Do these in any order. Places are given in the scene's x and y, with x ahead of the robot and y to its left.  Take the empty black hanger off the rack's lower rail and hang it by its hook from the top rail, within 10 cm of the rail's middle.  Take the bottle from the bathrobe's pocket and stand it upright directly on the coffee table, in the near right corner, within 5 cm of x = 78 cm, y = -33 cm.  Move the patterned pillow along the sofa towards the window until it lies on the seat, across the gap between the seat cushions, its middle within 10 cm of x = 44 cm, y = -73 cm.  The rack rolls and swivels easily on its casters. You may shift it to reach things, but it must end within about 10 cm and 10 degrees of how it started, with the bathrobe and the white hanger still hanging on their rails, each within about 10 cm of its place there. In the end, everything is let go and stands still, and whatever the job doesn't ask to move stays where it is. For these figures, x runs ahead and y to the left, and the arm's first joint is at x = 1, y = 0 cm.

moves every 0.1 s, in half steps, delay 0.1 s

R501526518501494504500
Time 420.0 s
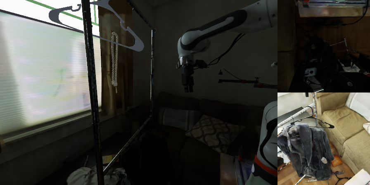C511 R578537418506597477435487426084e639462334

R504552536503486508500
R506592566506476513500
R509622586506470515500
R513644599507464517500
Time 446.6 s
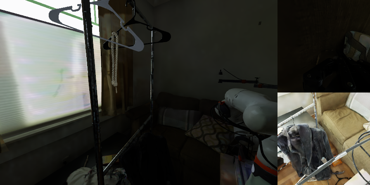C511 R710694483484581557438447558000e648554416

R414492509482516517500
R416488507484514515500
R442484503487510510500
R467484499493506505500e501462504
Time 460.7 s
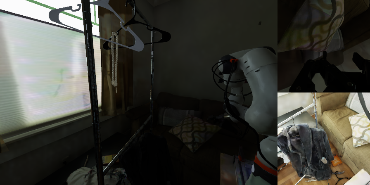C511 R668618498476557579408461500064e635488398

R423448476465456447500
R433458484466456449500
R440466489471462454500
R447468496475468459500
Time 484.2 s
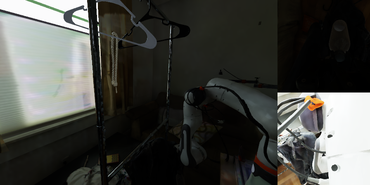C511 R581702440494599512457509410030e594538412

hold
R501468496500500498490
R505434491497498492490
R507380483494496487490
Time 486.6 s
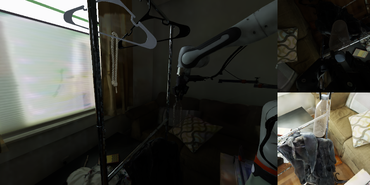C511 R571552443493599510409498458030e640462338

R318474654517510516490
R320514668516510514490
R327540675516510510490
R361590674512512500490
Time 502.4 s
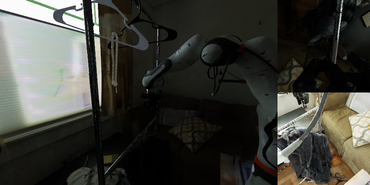C511 R526589467500600501410500544049e585481370

R604482437498498502528
R604478429499498504519
R588478431499498506518
R573482436499496506509
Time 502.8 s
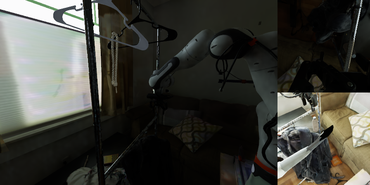C511 R541588463503600501411502546077e593475367

R546488446499496506507
R526492458499496504500
R511496468
R506498477
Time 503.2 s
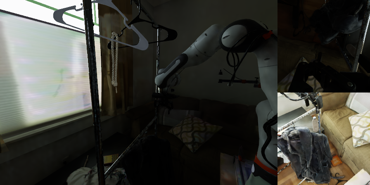C511 R548586458501600500411501546084e600470363

R505500481
R507498483
R508498485
R506496489
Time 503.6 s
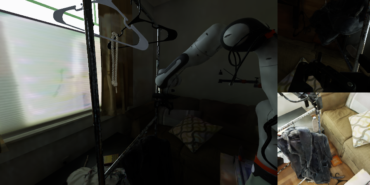C511 R548586457501600500411501545084e601469362

R503494493
R502496498
hold
hold
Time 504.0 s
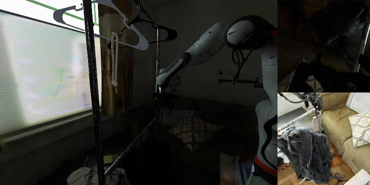C511 R549585455500600500410500544084e603468361

R498504502
R498504502
R499504504
R499502504
R499502504
R499502504
R499502504
R499502504
R499502504
R499502504
R499500504
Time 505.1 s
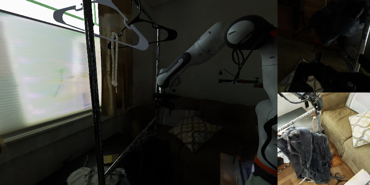C511 R549586455500600500410500544084e603468361

R499498504
R498498502
hold
hold
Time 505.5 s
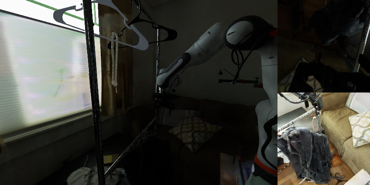C511 R548586456500600500410500544084e602469362

hold
hold
hold
hold
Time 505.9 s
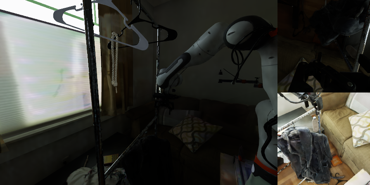C511 R548586456500600501410500544084e602469362

done
